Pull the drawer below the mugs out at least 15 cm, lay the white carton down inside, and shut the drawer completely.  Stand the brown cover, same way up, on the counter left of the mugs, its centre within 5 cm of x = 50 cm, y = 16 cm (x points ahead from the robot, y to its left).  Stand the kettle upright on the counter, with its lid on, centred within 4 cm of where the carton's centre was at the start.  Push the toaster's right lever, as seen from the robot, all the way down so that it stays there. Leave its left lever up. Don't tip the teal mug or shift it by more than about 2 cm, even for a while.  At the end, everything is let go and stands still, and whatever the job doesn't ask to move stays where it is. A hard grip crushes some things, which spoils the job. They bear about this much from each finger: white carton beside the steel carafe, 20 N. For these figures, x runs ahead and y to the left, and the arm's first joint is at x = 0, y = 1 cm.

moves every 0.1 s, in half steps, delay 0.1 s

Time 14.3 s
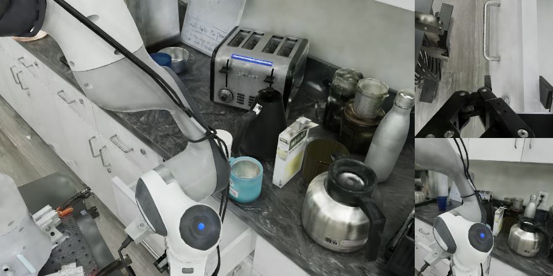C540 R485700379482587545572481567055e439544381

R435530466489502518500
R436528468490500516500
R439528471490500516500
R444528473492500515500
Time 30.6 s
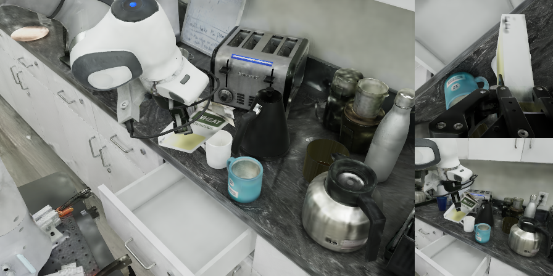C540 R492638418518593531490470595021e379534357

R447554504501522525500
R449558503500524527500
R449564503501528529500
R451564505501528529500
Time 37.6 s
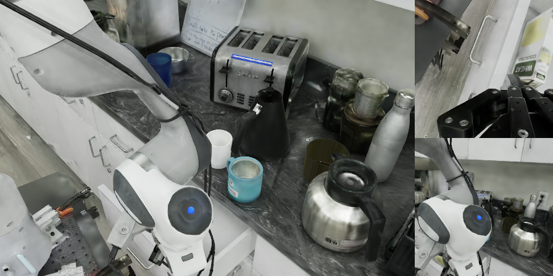C540 R479686375479587545541466585001e423536373

R508506412506470467500
R513526421509468462500
R518544430513470460500
R518568449513470460500
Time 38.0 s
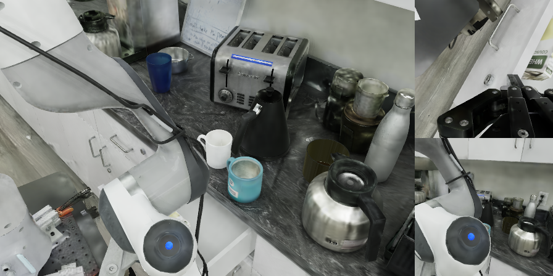C540 R479686364489586549521454586001e424536369

R515588460513468462500
R514596477513468467500
R515596487513470469500
R526584502513474473500
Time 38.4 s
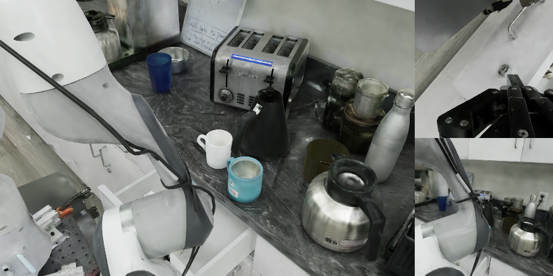C540 R481696359500583556499444583001e434541367

R535572512511478476500
R553552530510482478500
R564538543508486479500
R571528553509488481500
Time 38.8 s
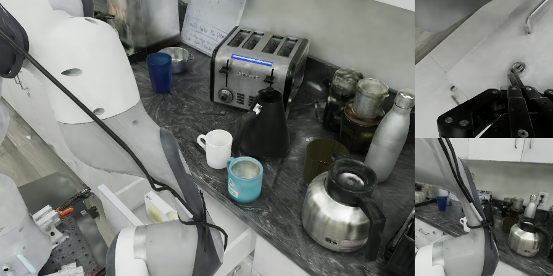C540 R485704361506579562482440578001e445549365

R581518567511490480500
R581514567511490482500e529528499
R585514570509490482500e532528501
R583516571511492480500
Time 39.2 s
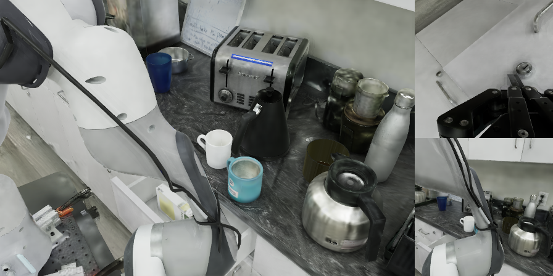C540 R494706369510575566472439574000e449552366

R576516562509494482500
R576518562509494482500
R576518564509492482500
R571520562509492482500
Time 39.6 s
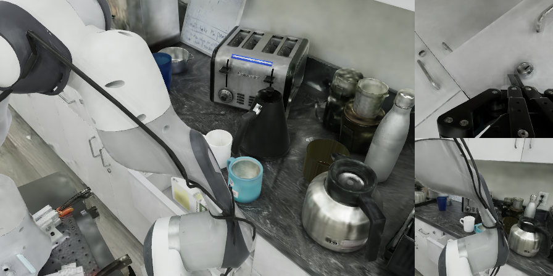C540 R505706378515570570464438570000e452555366

R575520565508492485500
R574520563509494487500
R563520556505494490500
R557520549505496494500
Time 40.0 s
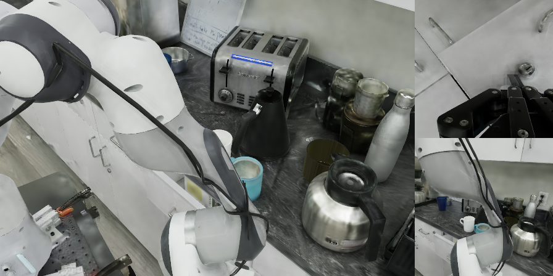C540 R514706387518565573457438566000e455558367

R549518543
R543518537
R534518529
R530518528
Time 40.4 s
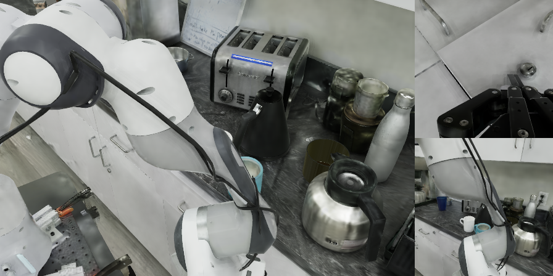C540 R520707392519563575453438564000e457561368

R527516525
R525516526
R525516526
R525516528
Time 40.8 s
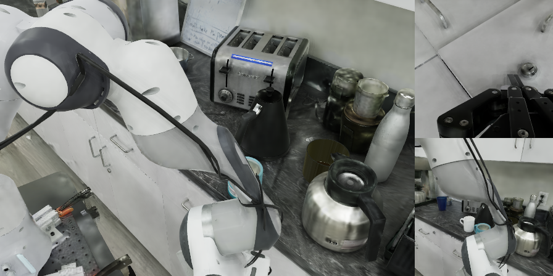C540 R523707394519563576452439563000e458562368

R525516528
R522516525497502503500
R519516519495502504500
R516516518495502504500
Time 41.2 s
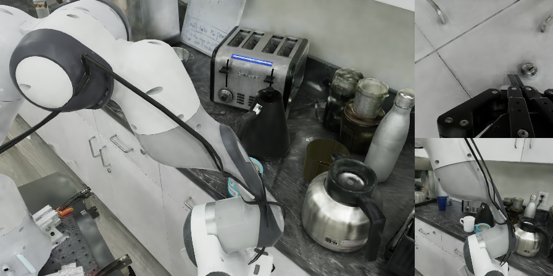C540 R524707396519562576452438563000e459562369

R516516518495502504500
R516516518495502504500
R516516518495502504500
R516516518495502504500
R516516518495502504500
R516516518495502504500
R516516518495502504500
R516516518495502504500
R516516518495502504500
R516516518495502504500
R516516518495502504500
R498506501495502504500
R481498485495502504500
R465486467495502504500
R449474451495502504500
R446454448490502503500
R450438448488502502500
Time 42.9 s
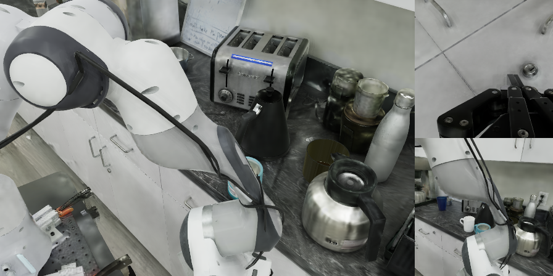C540 R523706391520563575454439564000e457561368

R469420459481500500540
R484410467477502501540
R501392470467504502537
R512380471461506502526
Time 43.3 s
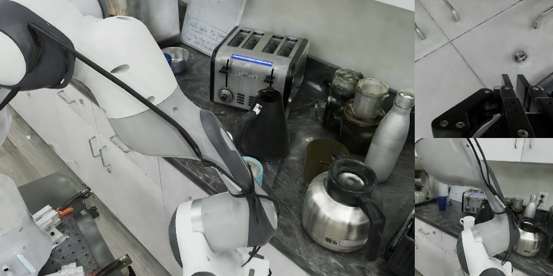C540 R522695384523567571453444568019e449552368

R524370484458506500517
R532364496460508500507
R541374519465508501500
R547384536468508499500
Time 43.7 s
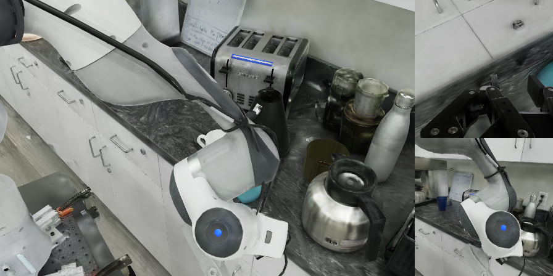C540 R530676381526578558454458578040e436542372

R556404558473508500500
R566418572477506499500
R569440575479506500500
R567458574479506500500
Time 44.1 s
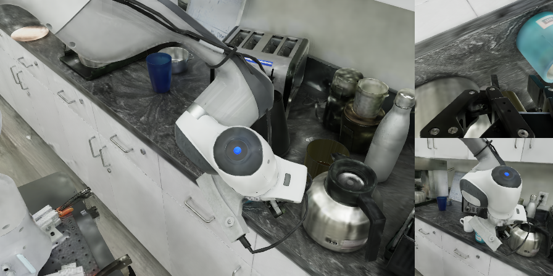C540 R539659390527583549454467583040e427537375

R565468568481508500500
R549484543485506498500
R552492547483506499500
R556496552480506498500
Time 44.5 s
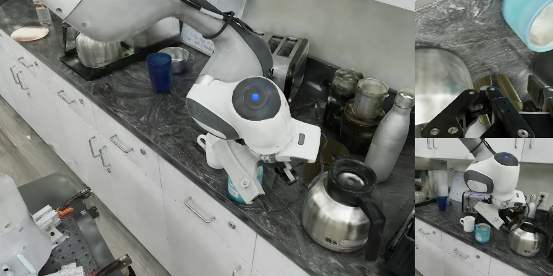C540 R546652400528586543455472585040e427537379

R566494565478508496500
R555498556484506497500
R557502562482506495500
R559504563480506496500
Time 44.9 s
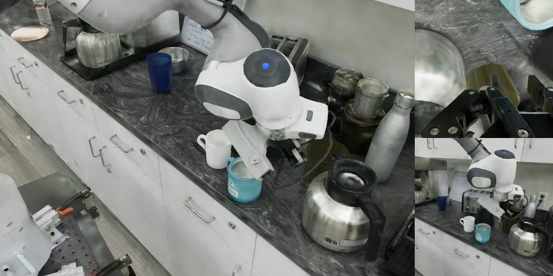C540 R551650408529588537456478587040e429539382

R567502574477508494500
R556502560484506495500
R558504559483506493500
R556504554481506493500
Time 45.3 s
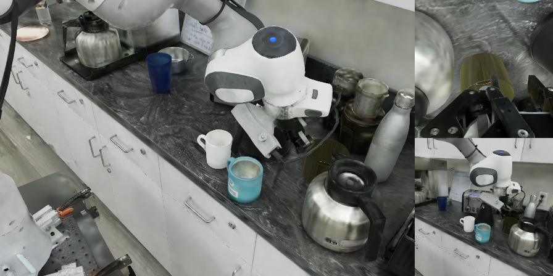C540 R557650418530591530457485589040e433541387

R558502553481506493500
R555502554483506493500
R545504545487504493500
R541504538488504495500
